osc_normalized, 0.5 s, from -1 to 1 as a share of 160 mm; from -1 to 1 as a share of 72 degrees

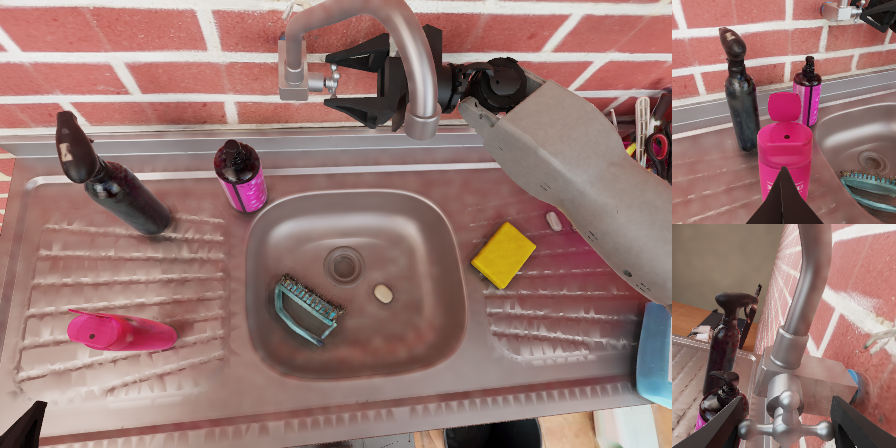R 663 14 274, 9 100 2, 96 -9 28, 51. L 315 330 247, 92 -34 -21, -34 -94 0, 0. Camera 349 82 662, 30 -13 -94, -10 -99 10

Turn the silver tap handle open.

[-0.012, 0.005, -0.022, -0.045, -0.493, 0.001, 0.77, 0.000, 0.000, 0.000, 0.000, 0.000, 0.000, 1.00]
